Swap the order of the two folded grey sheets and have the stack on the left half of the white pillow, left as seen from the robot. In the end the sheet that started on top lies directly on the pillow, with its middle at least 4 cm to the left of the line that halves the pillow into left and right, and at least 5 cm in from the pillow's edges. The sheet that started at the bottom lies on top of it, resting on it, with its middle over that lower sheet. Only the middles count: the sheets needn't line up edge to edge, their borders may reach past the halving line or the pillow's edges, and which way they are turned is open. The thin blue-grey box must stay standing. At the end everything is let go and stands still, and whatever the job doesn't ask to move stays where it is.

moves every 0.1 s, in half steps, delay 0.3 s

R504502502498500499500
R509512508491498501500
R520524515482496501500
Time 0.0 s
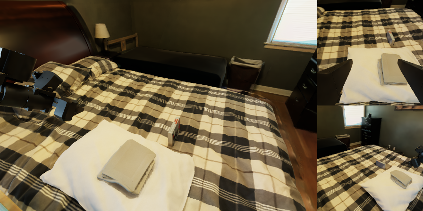C534 R430580361537564567587500451086

R530536521476496501500
R538548527470494500500
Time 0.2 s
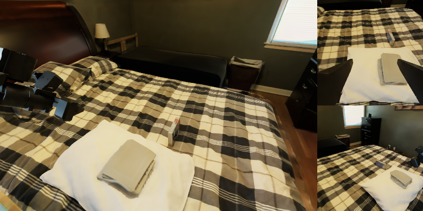C534 R430581362537566565587500451086

R546560530464492504500
R551572528460490507500
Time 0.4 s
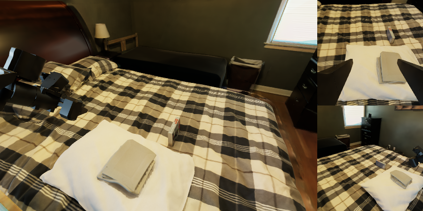C534 R433584364535571560588496453086

R553584525457488508500
R552592520457486510500
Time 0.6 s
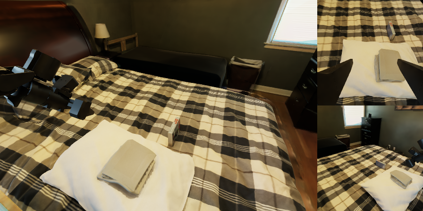C534 R437590367533579552589492456086

R551600518458484512500
R550604510459484515500
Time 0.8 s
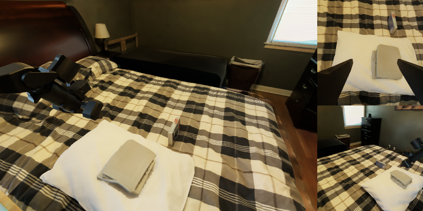C534 R443599370528587541591489461086

R546604504461484516500
R538602497462484517500
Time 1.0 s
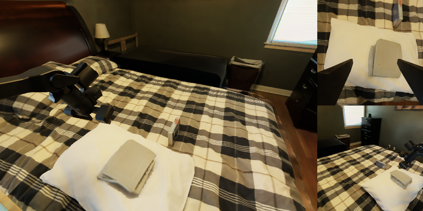C534 R448609371522593529594488468086

R532596492469484517500
R526584489474486515500
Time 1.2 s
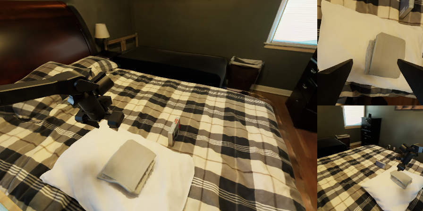C534 R452620372515597517596490475086

R518570488478488515500
R513552490485492511500
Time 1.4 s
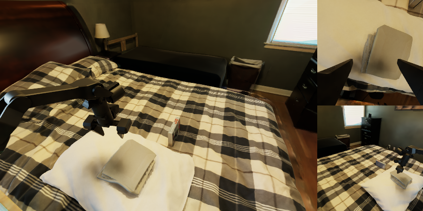C534 R456632371507600504598494482086

R506530496491494507500
R503512497
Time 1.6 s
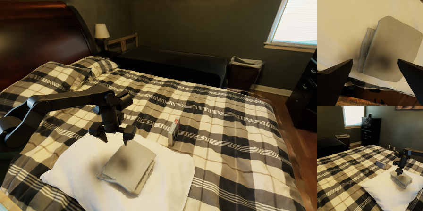C534 R458638369503600499599497485086

hold
hold
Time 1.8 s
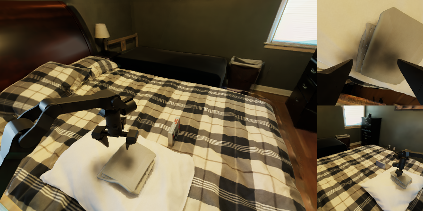C534 R458642369500600495599500487086

hold
hold
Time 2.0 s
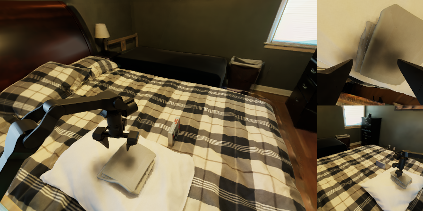C534 R458642369499600494599500488086

R499510497501498498479
R497522497501498498479
R498530495500498500491
R496530494499498502510
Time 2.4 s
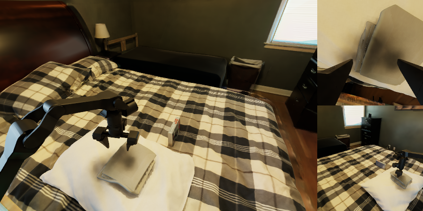C534 R458643368500600495599499488065

R499528493502496501500
R499530493
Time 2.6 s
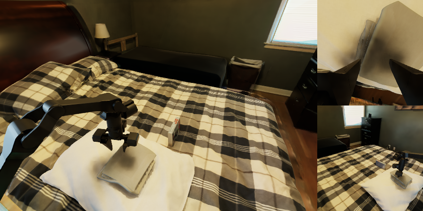C534 R458645368500600494599499489069

R497520497
R498520499
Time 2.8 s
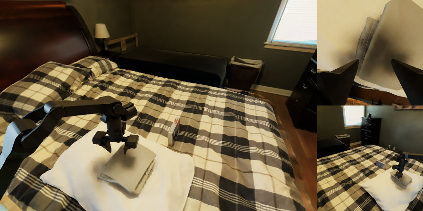C534 R457648367500600494600500490064

R500526500
R500530500
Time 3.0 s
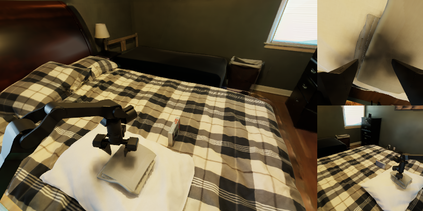C534 R457651366500600495600500491064

R500518500
R498516499
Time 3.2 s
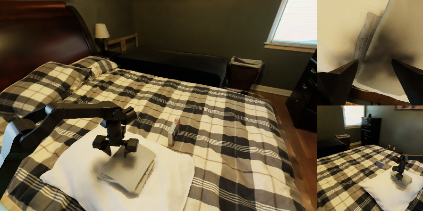C534 R457653367500600495600499491064

R499516497
R499512497497500501460
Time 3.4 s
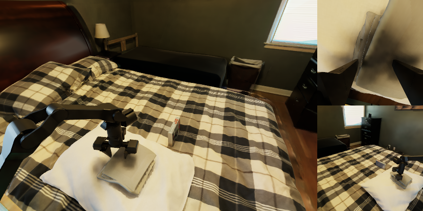C534 R457655367500600496600499491064

R498508499497500501460
R496504500499500502460
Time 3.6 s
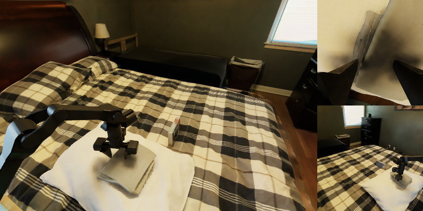C534 R457655367501600496600499491064

R499506497499500502468
R500506500500500500470
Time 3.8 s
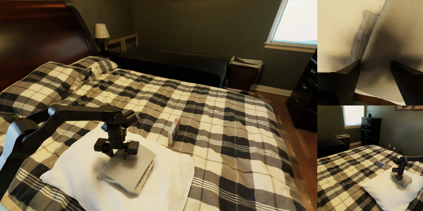C534 R457656367500600495600499491033

R500506500500500500470
R497506497499500502470
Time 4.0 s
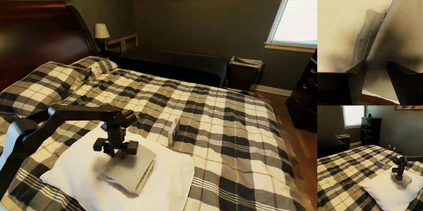C534 R457656367500600495600499491031

R499496497
R498484499
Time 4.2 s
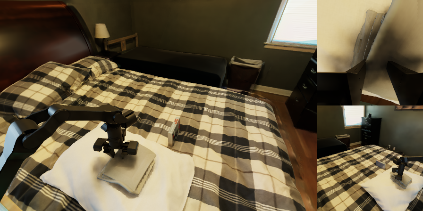C534 R457656367500600495600499491031

R500476500
R500470500
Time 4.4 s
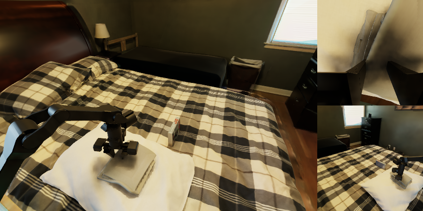C534 R457656367500600495600500491031

R502468501
R500468500
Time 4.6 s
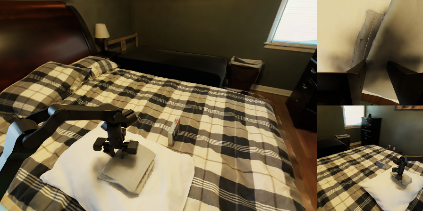C534 R457653366499600495600500491030

R500470500
R500468500
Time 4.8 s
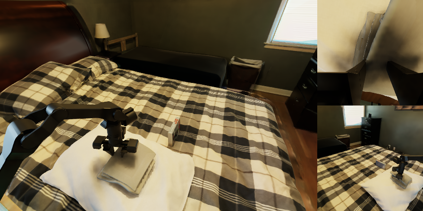C534 R457651367499600495600500491030

R501480503
R500492500
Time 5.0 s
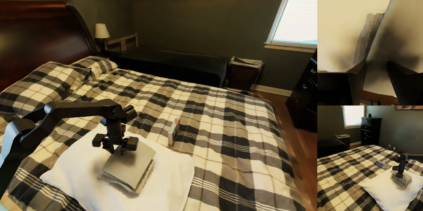C534 R457647367499600495600500491030

hold
hold
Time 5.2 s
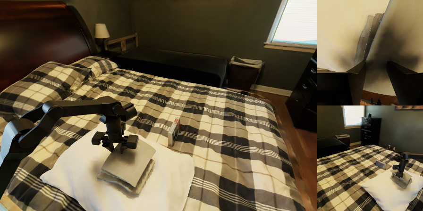C534 R457645367500600495600500491030

hold
hold
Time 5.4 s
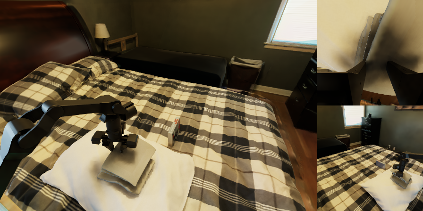C534 R457646367499600495600500491030

R492500509
R462502532
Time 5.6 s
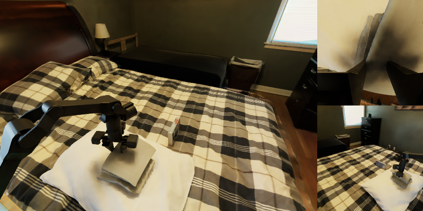C534 R457646367499600495600500491030

R427506560501504498490
R391510577500506500490
R367514582500508500490
R351514578500508500490
